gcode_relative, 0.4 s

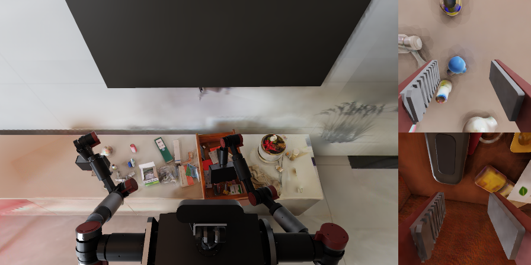R 326 -87 76, -45 -1 -89, 22 -97 -10, 36. L 422 582 85, 0 1 -100, 0 100 1, 45. Camera -102 19 1236, 57 1 -82, 0 -100 -1

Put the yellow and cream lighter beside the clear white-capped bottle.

T1 G91 G1 X1.0 Y-0.4 Z-3.2 A2.3 B-1.6 C26.3 S35.9
T2 G91 G1 X0.0 Y0.0 Z0.0 A0.0 B0.0 C0.0 S45.2
